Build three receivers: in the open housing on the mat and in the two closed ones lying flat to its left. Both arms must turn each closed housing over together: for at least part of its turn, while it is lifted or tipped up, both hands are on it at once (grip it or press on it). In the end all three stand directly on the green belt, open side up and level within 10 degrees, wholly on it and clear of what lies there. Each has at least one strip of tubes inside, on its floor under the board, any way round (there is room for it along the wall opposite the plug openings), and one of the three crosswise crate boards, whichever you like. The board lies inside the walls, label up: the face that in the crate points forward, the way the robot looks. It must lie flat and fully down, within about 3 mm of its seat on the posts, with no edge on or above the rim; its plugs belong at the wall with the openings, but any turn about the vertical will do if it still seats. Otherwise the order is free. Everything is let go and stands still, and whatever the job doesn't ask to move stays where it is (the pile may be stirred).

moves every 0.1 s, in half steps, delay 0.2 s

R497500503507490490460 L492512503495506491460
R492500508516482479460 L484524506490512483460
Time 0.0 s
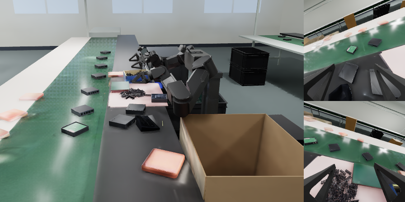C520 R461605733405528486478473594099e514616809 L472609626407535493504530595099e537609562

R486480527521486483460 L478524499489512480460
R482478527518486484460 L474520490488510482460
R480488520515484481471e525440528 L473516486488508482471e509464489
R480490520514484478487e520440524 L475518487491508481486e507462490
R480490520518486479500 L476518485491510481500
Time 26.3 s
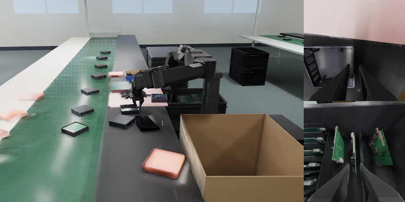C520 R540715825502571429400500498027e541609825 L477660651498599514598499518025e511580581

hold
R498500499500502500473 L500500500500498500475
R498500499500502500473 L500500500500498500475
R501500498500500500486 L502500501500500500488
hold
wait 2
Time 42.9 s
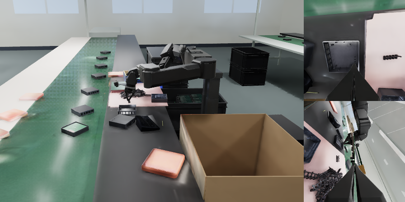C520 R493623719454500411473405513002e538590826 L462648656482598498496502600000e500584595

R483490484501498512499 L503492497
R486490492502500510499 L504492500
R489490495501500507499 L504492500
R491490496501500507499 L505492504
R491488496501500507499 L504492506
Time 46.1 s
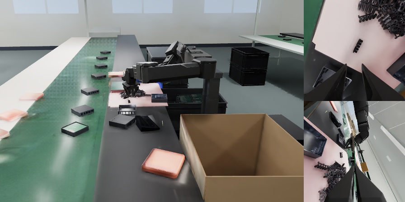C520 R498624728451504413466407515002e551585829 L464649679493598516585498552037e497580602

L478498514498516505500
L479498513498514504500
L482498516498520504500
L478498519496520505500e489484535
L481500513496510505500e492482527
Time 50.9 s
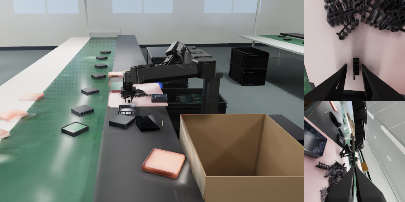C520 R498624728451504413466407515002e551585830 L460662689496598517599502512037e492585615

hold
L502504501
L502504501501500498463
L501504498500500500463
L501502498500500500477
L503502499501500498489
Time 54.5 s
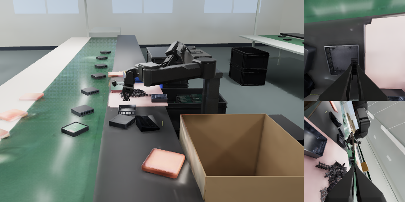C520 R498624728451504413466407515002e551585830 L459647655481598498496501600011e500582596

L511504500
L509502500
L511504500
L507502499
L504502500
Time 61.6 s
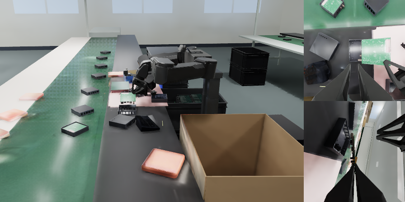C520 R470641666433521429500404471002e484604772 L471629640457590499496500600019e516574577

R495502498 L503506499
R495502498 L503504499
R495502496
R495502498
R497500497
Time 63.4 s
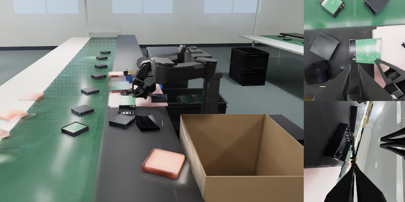C520 R469644659432521429502405470002e482607764 L471630640458591499496500600019e516574577

R500506485
R500506489
R501508494
R499510497
R500510500
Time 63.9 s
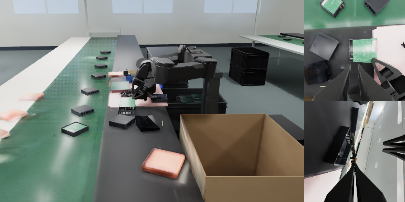C520 R470646656432521429502405470002e482609762 L471630640458591499496500600019e516574577

R500504500
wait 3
R502502496
R502504496
R503508497
R503512499
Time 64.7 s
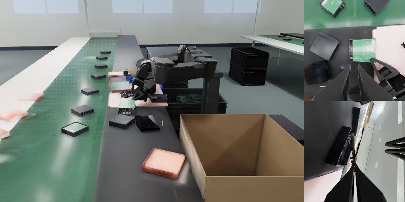C520 R469647656432521429502405470002e482610761 L471630640458591499496500600019e516574577

R499514502
R497512501
R497514501
R498512499
R500514496
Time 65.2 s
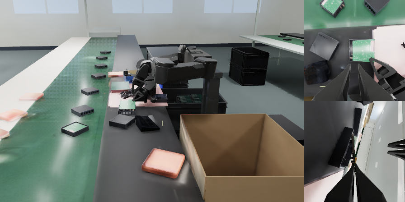C520 R469649656432520429502405470002e482611760 L471630640458591499496500600019e516574577

R501514492
R503514488
R504514486
R501510492
R500506491
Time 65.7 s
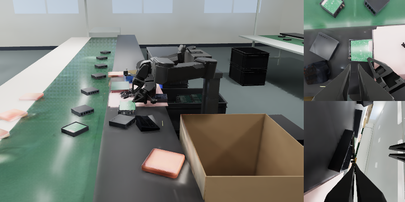C520 R470651653432520429502404470002e482613758 L471630640458591499496500600019e516574577

R498504490
R497504488
R499504488
R498502495
hold
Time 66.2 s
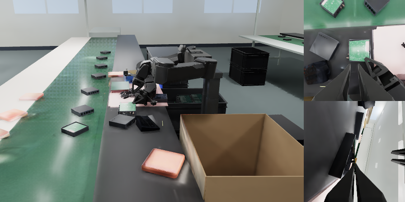C520 R470652651433521429502405470002e482614756 L471630640458591499496500600019e516574577

hold
hold
R498500499501502498514 L500500500500500500513
R500502500501502498509 L500500500500500500513
R500500500499500497507 L500500500500500500508
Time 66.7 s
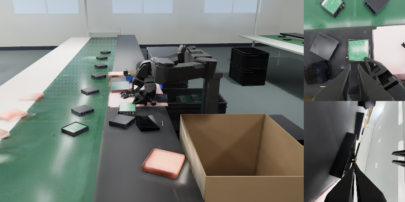C520 R469652651432521430502405470003e482614755 L471630640458591499496500600023e516574577

hold
hold
R497498503
R504496511 L502506501500516500500
R514494517 L502512501498532499500
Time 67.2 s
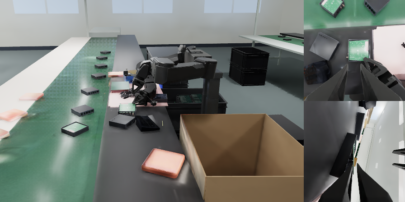C520 R470652650432521429502405470011e482614755 L471630640458591499496500600031e517573576

R523492521 L503514488496534500500
R528492526 L502514490498534499500
R532478532 L501514492498534499500
R537464534 L496514489497534501500
R540444533 L492514488497532501500
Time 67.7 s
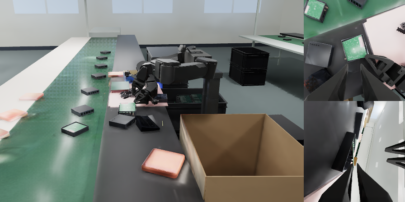C520 R473650655431521430501405470011e482613758 L473633641461591513531500595031e524572571

R535426531 L493514486498528499500
R526440520 L490510487498516499500
R525446528496496498500 L490508489497516501500
R523448541496500494500 L492512492497528501500
R515446540494500499500 L492512488498518499500
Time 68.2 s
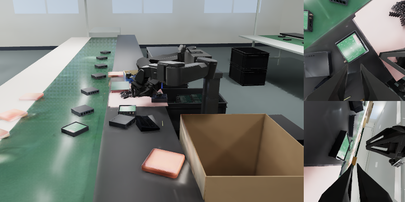C520 R479640660432523430500405470011e483607765 L474636641466591522554500584031e529573567

R511452544491498491500 L488514484498516499500
R510462557488498482500 L494516493498526499500e506518492
R502460555490502489500 L492516488498516499500e505518494
R497468556489504486500 L492520488501518498500
R502476555486500478500 L494518493498532499500
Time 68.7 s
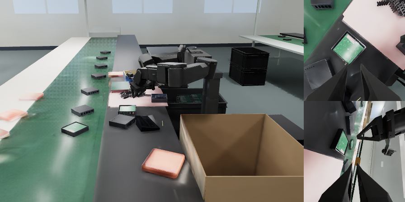C520 R480631674433526430488404476011e488602780 L474638641473592529573501568031e531574566

R492476571485502476500 L492522488498532499500
R484480580485506476500 L490526487498532499500
R488476571484504477500 L492528488496532498500
R491478568485502476500 L491530490497532497500
R491482544491502490500 L492522494497518497500
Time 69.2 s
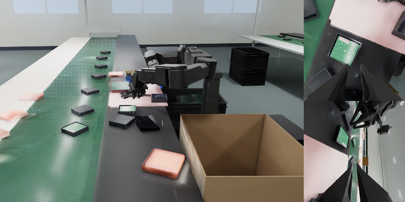C520 R480628687441532426464407489011e499598798 L475640640483592536592502539031e531575565

R491480540492504492500 L490522498496516498500
R498484534489500486500 L498522504498524499500
R489482545490504487500 L495522502497520497500
R488488536496506494500 L493520501497510497500
R493486521496502498500 L493518501498510499500
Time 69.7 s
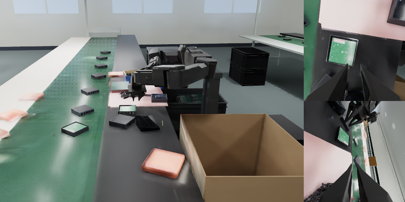C520 R478626698445534424449414498011e509594809 L476642640492592538598501520031e529576566

R496490520495500496500 L497518501498514499500
R490490526496504494500 L497518503498512499500
R486490527498506495500 L495516502498508499500
R488490521497502497500 L497516503499508497500
R491490520496502498500 L497516503499510497500
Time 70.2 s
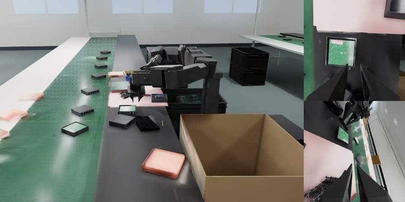C520 R478625702447535423444417501011e515592814 L475643639495592538599501511031e527576568

R489492526497504497500 L496516505496510498500
R491492520 L496516505496506498500
R490492513 L496514505e489516504
R492492508 L497512503
R496494505 L496512505
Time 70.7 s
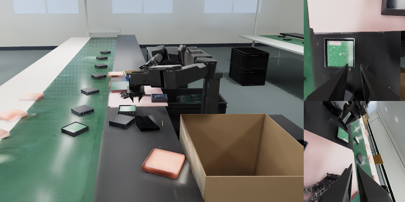C520 R477625705448535422441419503011e518591816 L476644639498593537600500505031e525577569

R496494505 L497508503
R496492505 L498508504
R496494505 L501506503
R496498505
hold
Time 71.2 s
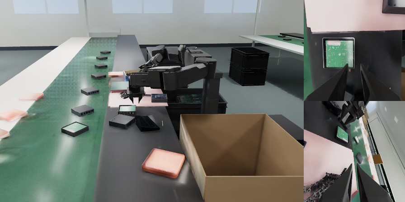C520 R477624705447534422442418503011e519590816 L475646639499593537600499504031e524578569

hold
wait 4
L498504504
L499510508
L500512511
L501512512
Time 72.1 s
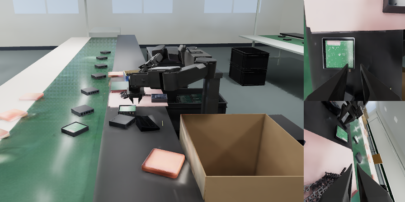C520 R476624706447534422442418504011e519590817 L475647640499593537600500504031e524579569

L502510510
L503512512
L505512513502502501500
L507512514
L507510514
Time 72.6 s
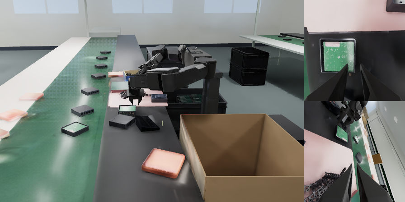C520 R476624706447534422442418504011e519590817 L474650642498593537600500505031e522581570

L505510513
L506512516
L507512514
L508512512
L508512512
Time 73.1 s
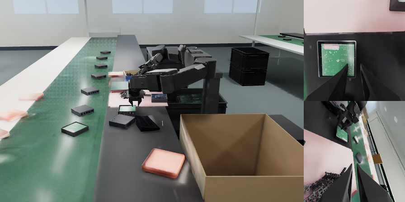C520 R476624706447534422442418504011e519590817 L474653643498593537600500505031e521583571

L508512512
L508512512
L507510510
L508510508
L506510505
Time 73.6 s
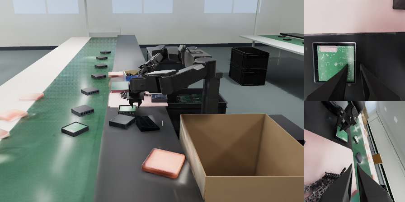C520 R476624706447534422442418504011e519590817 L474656645498593537600500505031e520584572

L506510505
L500500500500500500500
L500500500
hold
hold
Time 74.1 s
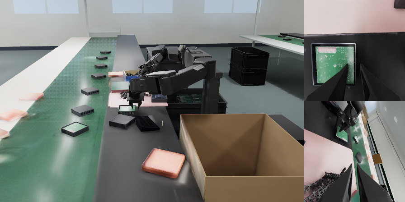C520 R476624706447534422442418504011e519590817 L474657645497593537600501505031e519585572

L500498500500500500469
L500496500500500500469
L500496500500500500483
L500496500
L500470500
L500446500
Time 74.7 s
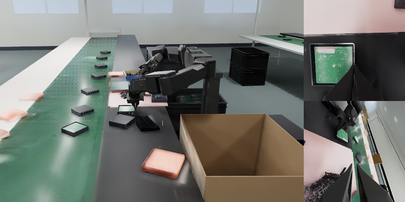C520 R476624706447534422442418504011e519590817 L474657645497593537600501505001e519584572

L496426500
L496420500
L501450503
L504476502
L508492501
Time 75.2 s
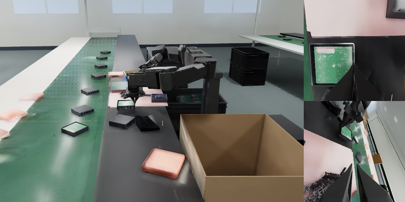C520 R476624706447534422442418504011e519590817 L473645645498593536600500506002e520579572

L507492499
L509492500
L507492499
L504492500
L501492498
L500494500
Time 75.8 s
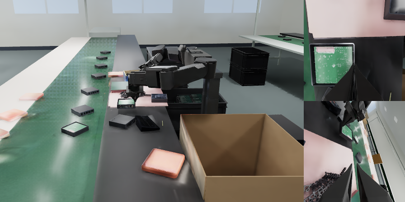C520 R476624706447534422442418504011e519590817 L474645645498593537600500505002e521578572

hold
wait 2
L470500504502488501499
L438500505502476501499
L433502503500476500499
L425506506498476499499
